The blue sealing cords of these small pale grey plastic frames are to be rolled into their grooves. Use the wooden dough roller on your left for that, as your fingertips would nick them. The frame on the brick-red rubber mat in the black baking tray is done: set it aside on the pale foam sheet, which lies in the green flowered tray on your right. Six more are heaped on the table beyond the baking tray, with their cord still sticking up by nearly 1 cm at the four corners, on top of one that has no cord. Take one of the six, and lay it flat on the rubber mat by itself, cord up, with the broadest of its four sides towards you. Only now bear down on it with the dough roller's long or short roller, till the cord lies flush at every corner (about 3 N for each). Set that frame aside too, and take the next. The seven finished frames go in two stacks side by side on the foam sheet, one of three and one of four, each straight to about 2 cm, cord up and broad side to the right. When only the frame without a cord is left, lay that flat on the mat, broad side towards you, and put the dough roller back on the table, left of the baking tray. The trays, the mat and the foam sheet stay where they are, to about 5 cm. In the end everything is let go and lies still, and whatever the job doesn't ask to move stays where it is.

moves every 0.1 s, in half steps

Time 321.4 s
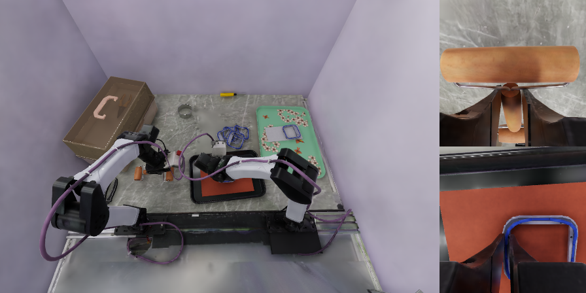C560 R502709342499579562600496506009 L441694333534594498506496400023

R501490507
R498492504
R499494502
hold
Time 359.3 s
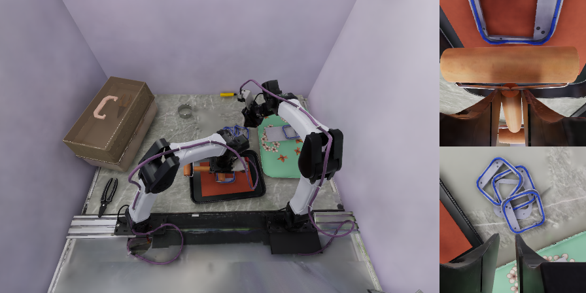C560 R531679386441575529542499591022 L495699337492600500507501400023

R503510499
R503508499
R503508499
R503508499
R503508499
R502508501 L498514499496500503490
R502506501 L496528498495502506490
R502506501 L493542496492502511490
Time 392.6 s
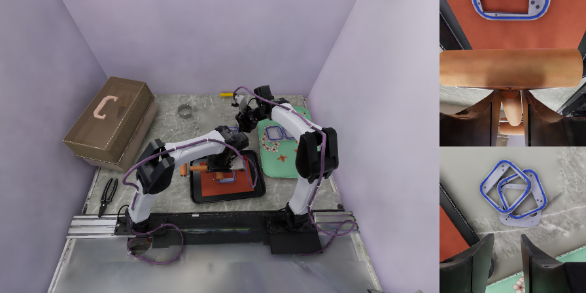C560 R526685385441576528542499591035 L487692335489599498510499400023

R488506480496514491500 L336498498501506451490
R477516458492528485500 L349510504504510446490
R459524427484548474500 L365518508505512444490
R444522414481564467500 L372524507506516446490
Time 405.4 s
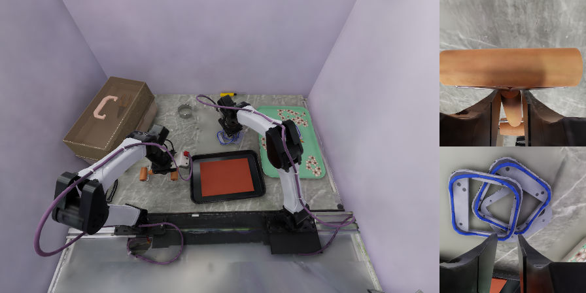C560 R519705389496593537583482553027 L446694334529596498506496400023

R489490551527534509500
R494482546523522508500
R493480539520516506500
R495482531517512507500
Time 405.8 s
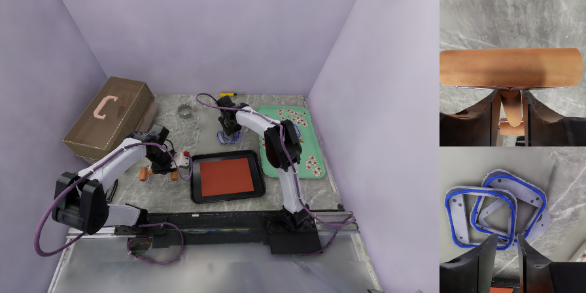C560 R519706392499591542588481543027 L446694334529596498506496400023

R496482529515510506500
R494484529515508506500
R497486523512508504500
R498488517508506502500
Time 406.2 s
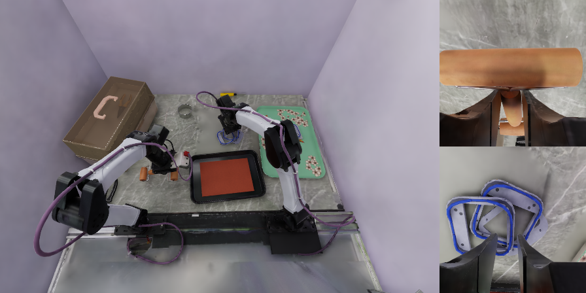C560 R518705395499589546590481540027 L446694334529596498506496400023

R500490509504504500500
R501492507
R500492504
R498492504
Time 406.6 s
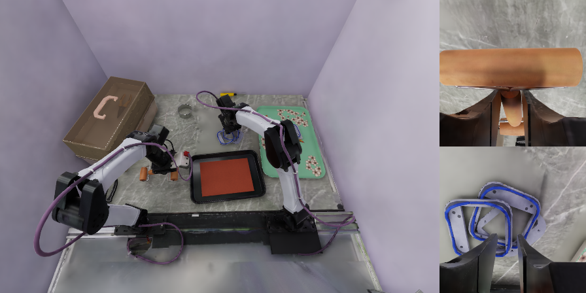C560 R519705395500588547590480538027 L446694334529596498506496400023

R498494504
R498494504
R498494504
R499494502
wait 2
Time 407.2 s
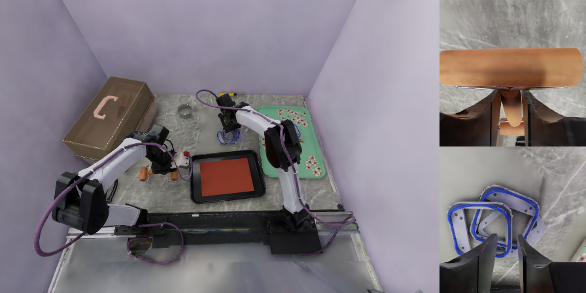C560 R518704396499588548590480538027 L446694334529596498506496400023

R502502496
R502502496
R502502496
R502502496
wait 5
R502510501500498500505
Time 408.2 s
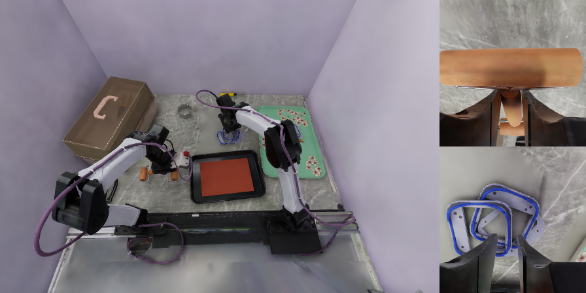C560 R518704396500588547590480538027 L446694334529596498506496400023

R504518502500500500505
R504522500
R506528501
R506534501
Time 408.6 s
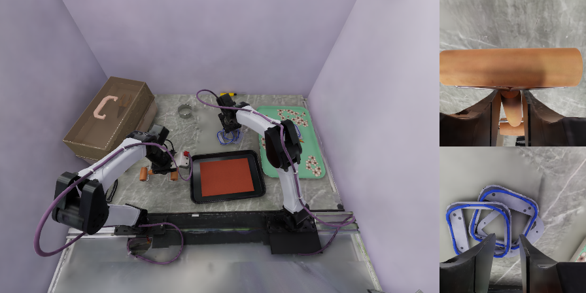C560 R519704396500588548591480537031 L446694334529596498506496400023

R507536499
R506538497
R506538497
R505538494
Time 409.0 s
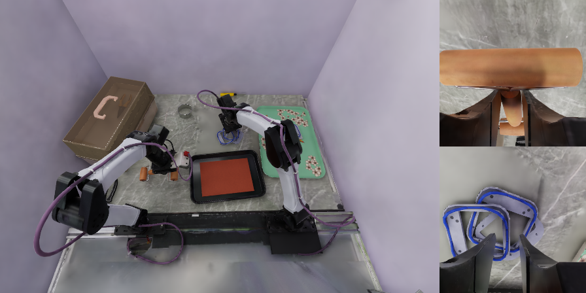C560 R519705397499587548591480537031 L446694334529596498506496400023

R505538494
R505534496
R505532496
R505532494
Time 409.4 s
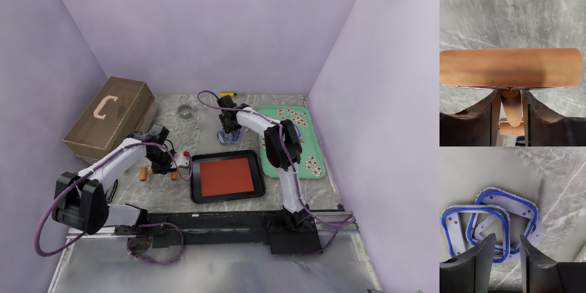C560 R519706397499587549591480537031 L446694334529596498506496400023

R505530494
R504526493
R502516496
R498506499
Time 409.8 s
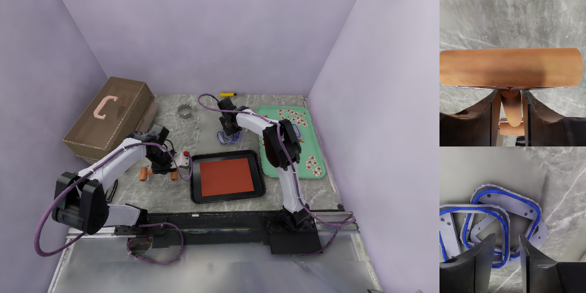C560 R520710396500588547590479538031 L446694334529596498506496400023

R497498501
R497496501
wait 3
R498498499
R498498499
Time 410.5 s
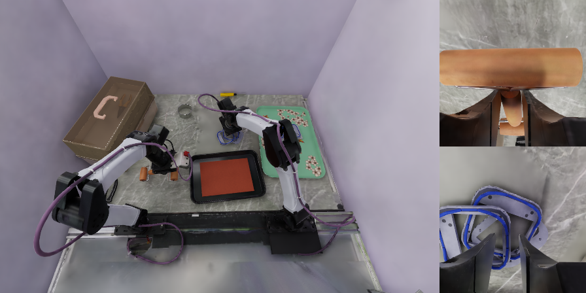C560 R520710396500588547590480538031 L446694334529596498506496400023

R498498499499500502469
R498498499499500502469
R498498499500500500480
R498498499500500500492
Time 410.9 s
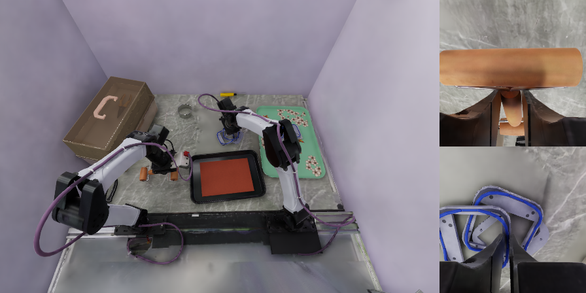C560 R520710396499588547590480538009 L446694334529596498506496400023

R500498500500500500492
R500498500500500500492
R498486499
R499472497
R497458496
R496442500
R489422494503492504492
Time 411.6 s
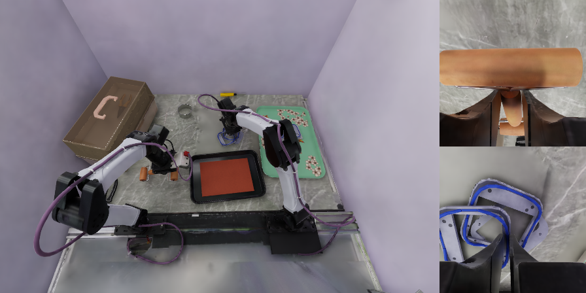C560 R521710395501589545590480539009 L446694334529596498506496400023

R485408490506486505492
R478416459503462508492
R469424434502440513492
R467448404498424512492
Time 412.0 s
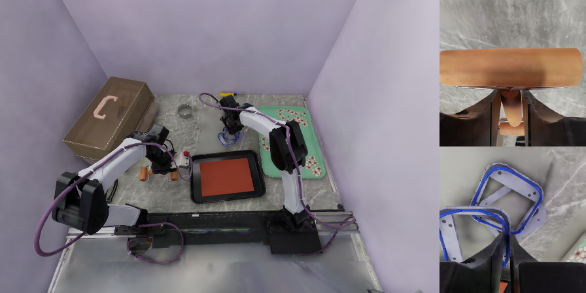C560 R520703388493591542584483552009 L446694334529596498506496400023

R456470391495414513492
R445484390495408513492
R442490391497406514492
R445490390497406514492
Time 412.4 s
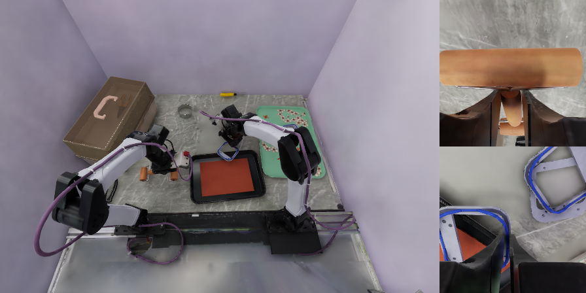C560 R516704370476593528557490582009 L446694334529596498506496400023

R447486391497406514492
R447484391495406513492
R449488385493408512492
R462502401493422510492
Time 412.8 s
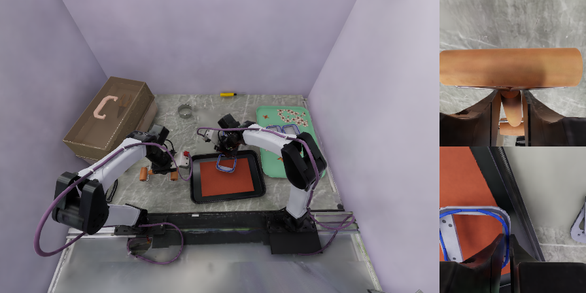C560 R509704354464593512519495598009 L446694334529596498506496400023

R475516415492436507492
R486526445493456505492
R490534463495470504492
R490524477497482505492
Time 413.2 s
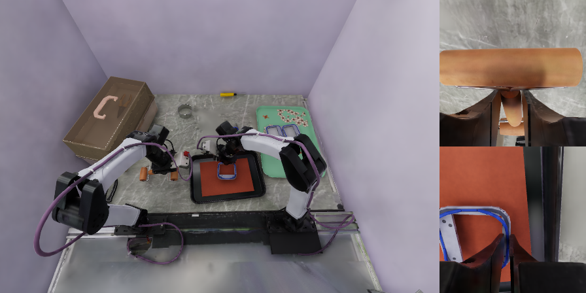C560 R508708347462593502499497600009 L446694334529596498506496400023

R490518484497488505492
R489512487497492505492
R489508487497492505492
R490508485495494504492
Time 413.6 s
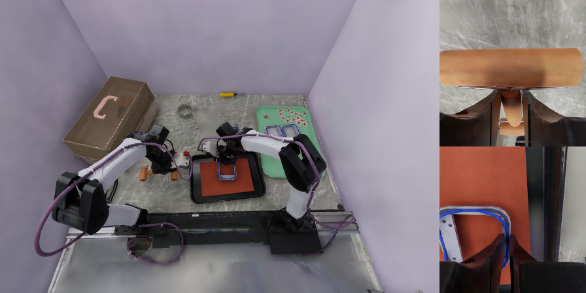C560 R508708347462592502497496600009 L446694334529596498506496400023

R490510484494494503492
R492508485494496503492
R494506490
R497504494
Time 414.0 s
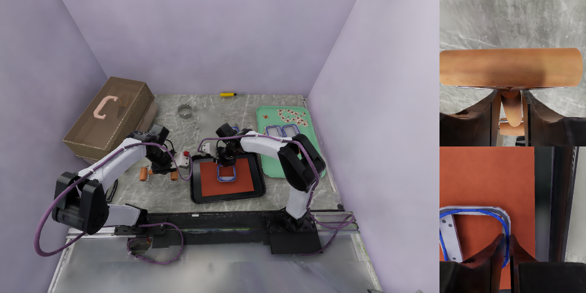C560 R507710345460592499495499600009 L446694334529596498506496400023

hold
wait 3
R500502500
R500506500
R500508500
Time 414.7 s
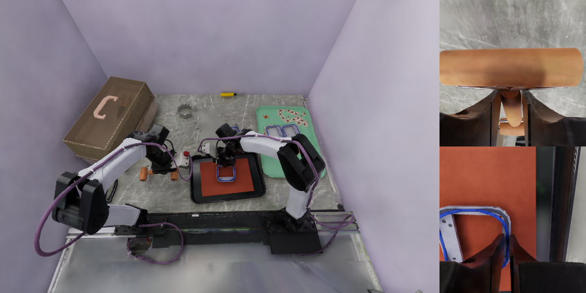C560 R507710345460591499495499600009 L446694334529596498506496400023

R502512501
R502512501
R502510501
R502506501
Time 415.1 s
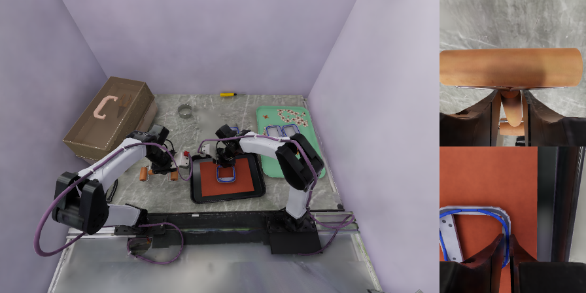C560 R507711345460592498495499600009 L446694334529596498506496400023

hold
R502502501503500499514
R502502501501500498514
R502500501501500498513
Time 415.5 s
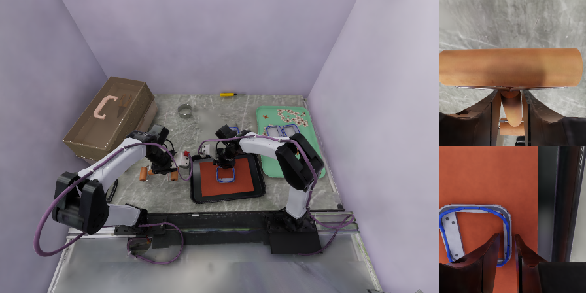C560 R507712345460591499495499600021 L446694334529596498506496400023

hold
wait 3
R501486503
R501472503
R501456503
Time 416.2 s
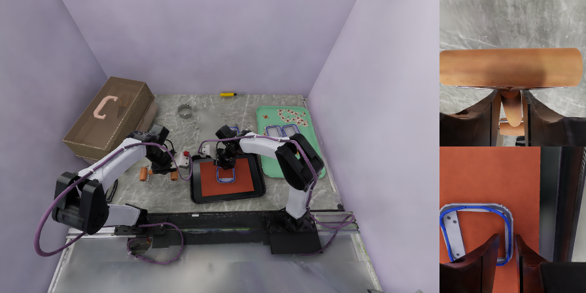C560 R507712344460592498495500600022 L446694334529596498506496400023

R500440504
R504422527505508507500
R513412543505514512500
R540404584507528522500 L524498501502500505490
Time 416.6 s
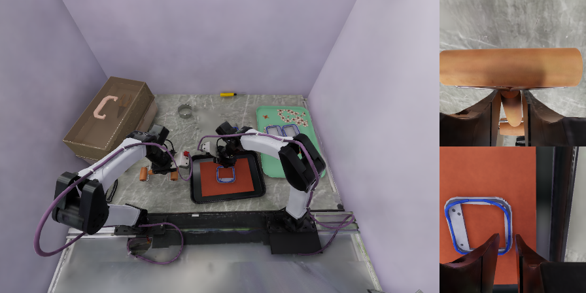C560 R508707346460592498497501600022 L446694334529596498506496400023

R560402622506540528500 L547498504501500512490
R574404643507546533500 L591498507502498522490
R574404647508546536500 L626492519505496530490
R564408637508544536500 L650486529511490535490
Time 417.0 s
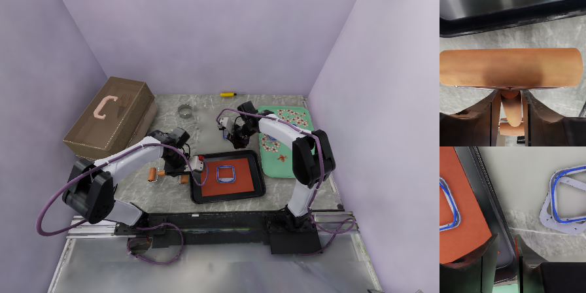C560 R522695369451586514522497597022 L460696332517598493500493400023

R559416633506542535500 L654484533514486537490
R546436606502534530500 L642488527514482539490
R534454581500528525500 L623490519512480538490
R513468543499516520500 L588500512510482532490
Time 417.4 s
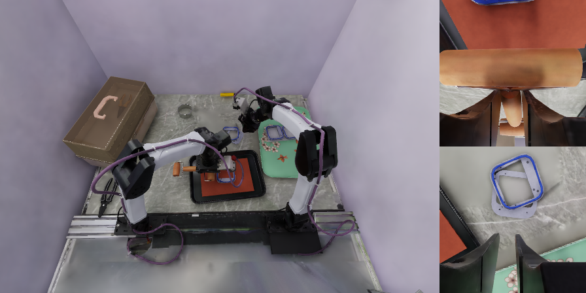C560 R531688386445580526539497592022 L486696336502600497502497400023

R497472523499508515500 L562510507508484527490
R490474515502504513500 L535516502507488522490
R493474514503504511500 L525520504506492519490
R495476513503504508500 L516508504505494512490
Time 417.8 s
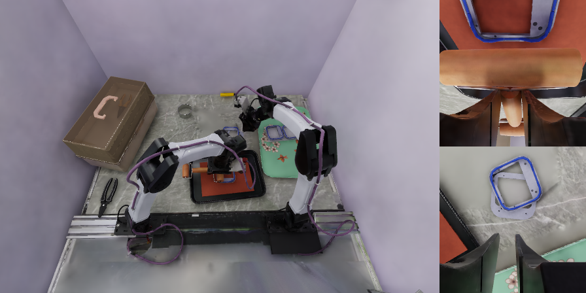C560 R531688386444579526541499591022 L493701336492600497507498400023

R495476513503504508500 L509498505506496505490
R497478514505502507500 L505486503507500504490
R498482512503502506500 L504482505506500501490
R501490507 L504482505506502501490
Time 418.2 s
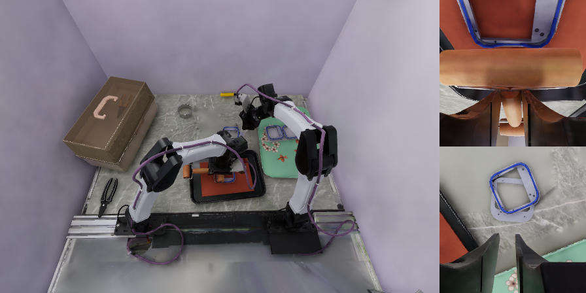C560 R530685388442577527542500591022 L493702336490599497509498400023

R500492504 L505484503506500501490
R498496504 L505486503506500501490
L504490502
L499492502
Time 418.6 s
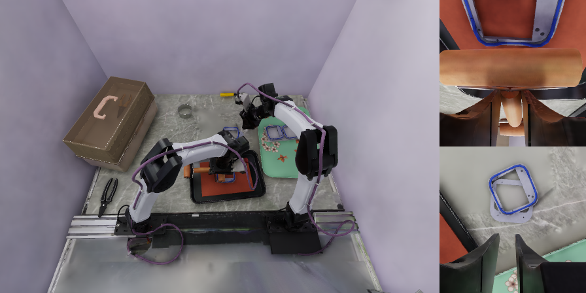C560 R530685388441576528542500591022 L494701336489599499508500400023

L499496502
L499496502
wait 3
L500510500497504501490
L499522497495506504490
L494536495493506510490
L493550492491506513490
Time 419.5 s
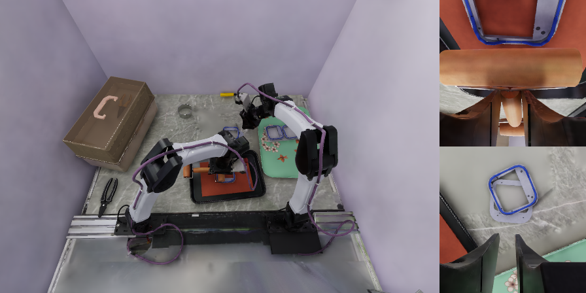C560 R530685388441576528542500591022 L494702336488599499508500400023

L481568488486506518490
L474576484484506521490
L467570481484506521490
L459566479484506521490
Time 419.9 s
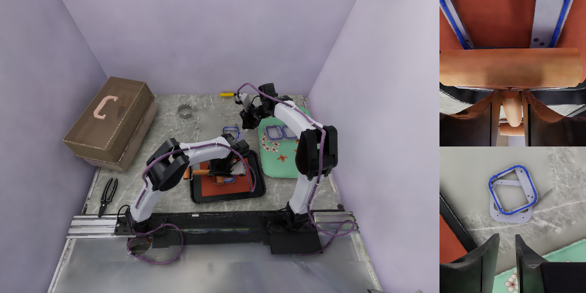C560 R530685388441576528542500591022 L493706336483598496508498400023

L451564477484506521490
L445562476484506518490
L464534483490506511490
L488502496497506496490
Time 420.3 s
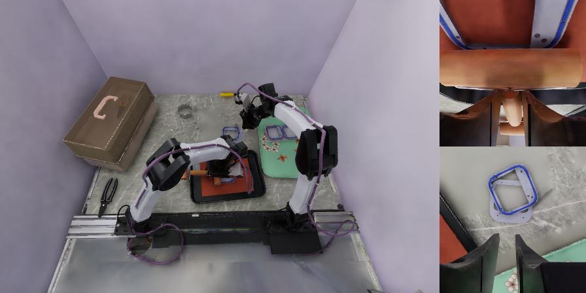C560 R530685388441576528542500591022 L490708335479598497507498400023

L516482504501504489490
L534468509504504484490
L547468509503502486490
L559470508502502488490
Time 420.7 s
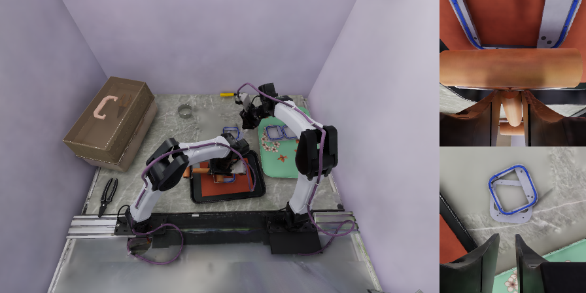C560 R530685388441576528542500591022 L494704338485599500507501400023

L568482500499502493490
L570504487493502501490
L559524481489502508490
L545532479487500511490
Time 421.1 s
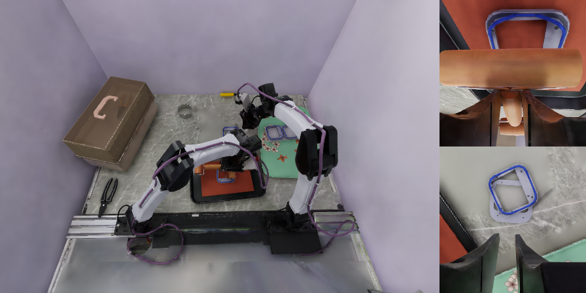C560 R530685388441576528542500591022 L507701340490599503505503400023

L517530480487498511490
L499524484488498510490
L487532482488498510490
L486542484489498512490
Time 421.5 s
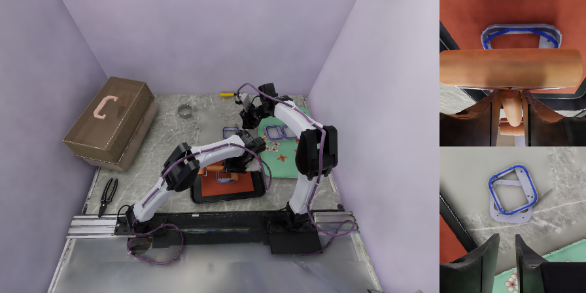C560 R530685388441576528542500591022 L509702339487599501506502400023

L483564480486498518490
L476584476483500523490
L477586475481500524490
L480578474482500522490
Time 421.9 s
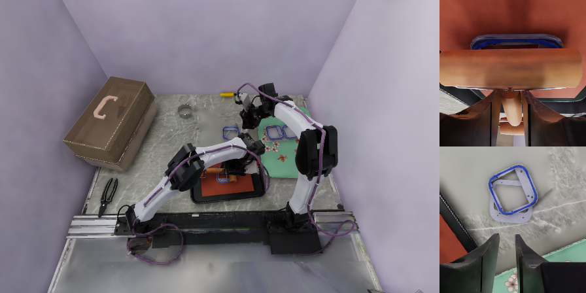C560 R530685388441576528542500591022 L508707338482598498506499400023

L488574476484500518490
L497572476484500517490
L508530484491500504490
L518494491497500492490
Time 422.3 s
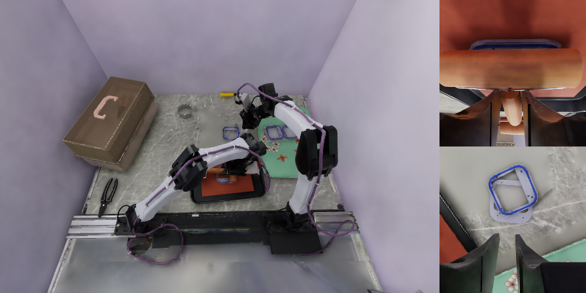C560 R530685388441576528542500591022 L508708338478597497506499400023

L505472494502500483490
L496448498505500478490
L475432496504500480490
L463422497503500481490
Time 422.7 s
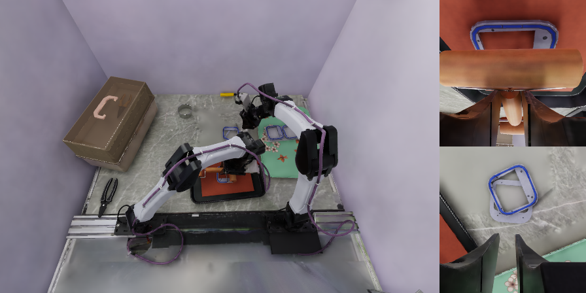C560 R530685388441576528542500591022 L507701337484599500506501400023

L433426494500502487490
L402438494497502489490
R487508477496514491500 L366466493495502484490
R474516455491528482500 L349486495497504476490
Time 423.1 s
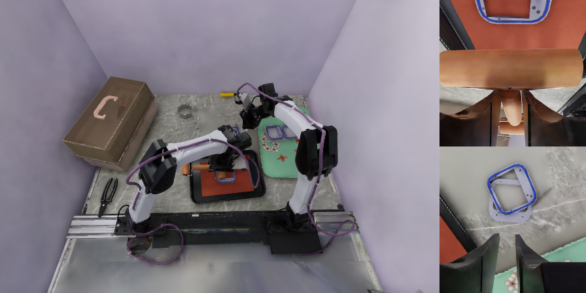C560 R530685388443577529544499590022 L490691335489599499509500400023

R455528418483548473500 L344504497497506467490
R442538386475564466500 L352514502501508460490
R444542378468578463500 L362524504502510458490
R455548379464588461500 L365528504502512458490
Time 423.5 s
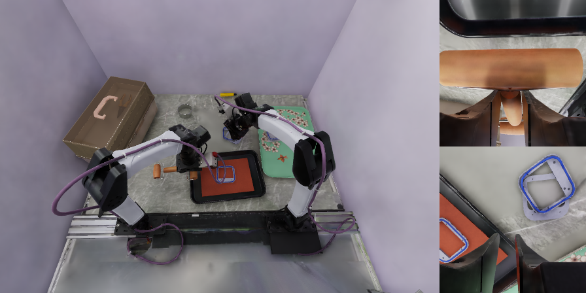C560 R516688373461587531561499579022 L461690333503600499514498401023

R468558375457596462505 L372528503501516460490
R473562371451598461505 L377528501501518460490
R469564373447598463505 L411528498502522467490
R466564371444598464500 L438526497500524470490
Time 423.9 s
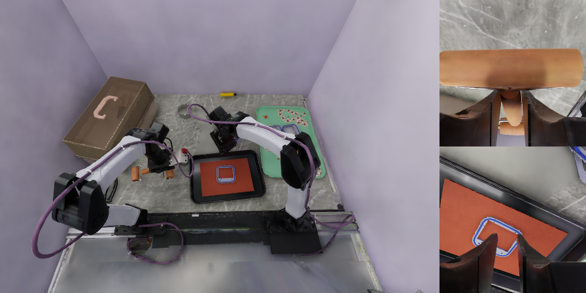C560 R505695355484596521586503550027 L438691334517599501517498401023

R476558374446592469500 L482524495500526478490
R481552382449584473500 L505522494498522483490
R498548413460566477500 L513522489498516487490
R505546439469548482500 L515520490497512489490
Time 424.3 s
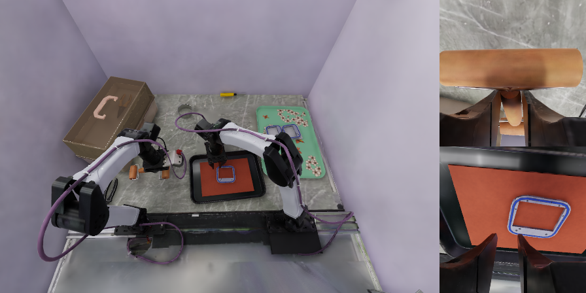C560 R499702341496600505598503518027 L436692334522598500509498400023

R513536462480530487500 L513520489497508489490
R517524473486518488500 L512518490496506491490
R518516478488512489500 L508516493497504492490
R520516479488508489500 L506508501501502494490
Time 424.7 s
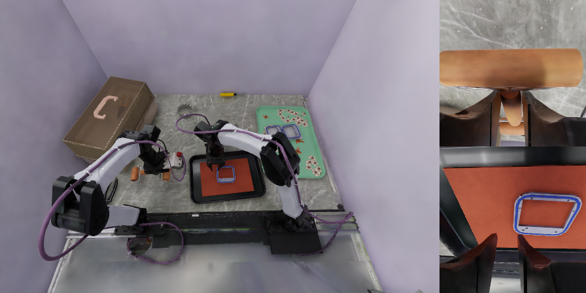C560 R498704340497600502600503509027 L437694333525597498506496400023

R522516480489506490500 L503506504
R522516480490504488500 L503502504
R522516480490502488500
R520516483491502491500
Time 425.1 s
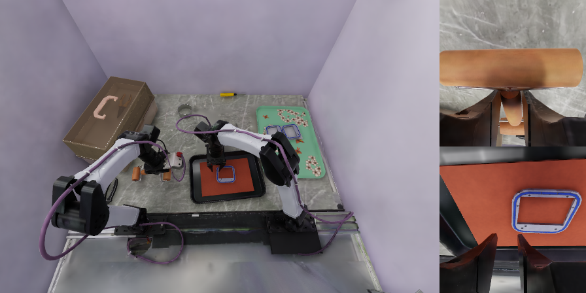C560 R500704338499600500600501508027 L438694333526596498506497400023

R515514488493500492500
R511508492
R507506495
R504504497
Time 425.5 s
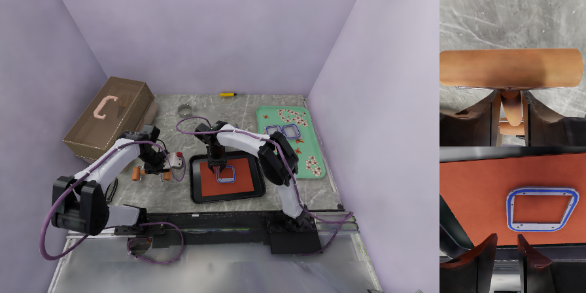C560 R501705337502600498600498507027 L438694333526596498506497400023

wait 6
R501512503
R502524505
R499524506
R496524512
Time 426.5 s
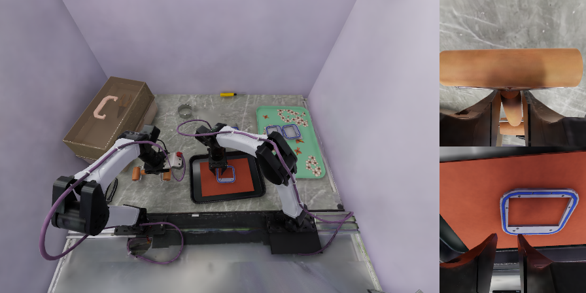C560 R502709336505600495600496507027 L438694333526596498506497400023

R492520516504500505500
R492516516505500507500
R492518519506500505500
R492518519504500505500
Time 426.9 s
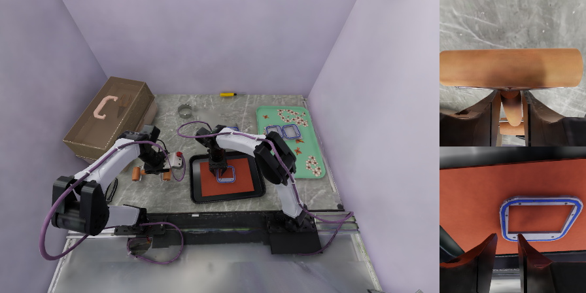C560 R502711336504600496600496507027 L438694333526596498506497400023

R492514519504500505500
R494514520504500505500
R495510518506500505500
R495508518506500505500
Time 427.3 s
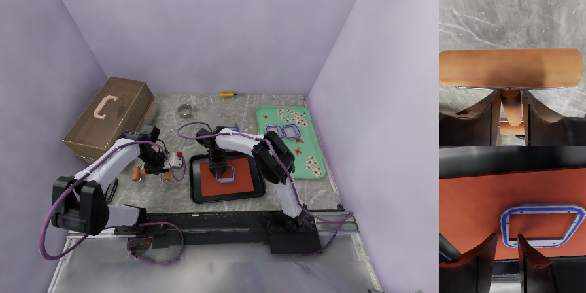C560 R502714336504600496600496507027 L438694333526596498506497400023

R496508516504500505500
R495504518504500505500
R495502518504500505500
R494502515504500505500
